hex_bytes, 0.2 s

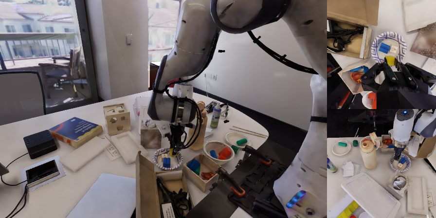R 70 565 642, -7 100 -3, -34 0 94, 29. Camera 641, 2 46 89, 100 -4 0

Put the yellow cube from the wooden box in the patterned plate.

7EF7FF882800800800FFF
